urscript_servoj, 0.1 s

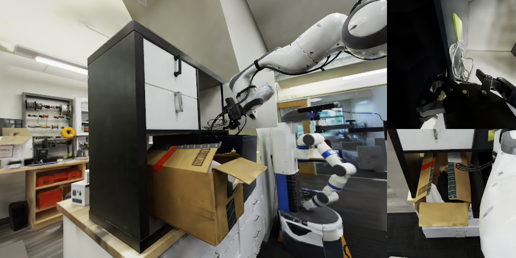R joints -17 21 -5 -91 81 178 11, 752 -367 441, 87 -31 -39, 36 -14 92, 88. Camera 367 522 356, 57 -82 6, -82 -57 -5
servoj([-0.2907, 0.3721, -0.0805, -1.5940, 1.4136, 3.1102, 0.1952])
rq_move(0)

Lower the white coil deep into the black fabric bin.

servoj([-0.2875, 0.4545, -0.0880, -1.4990, 1.3820, 3.1233, 0.2288])
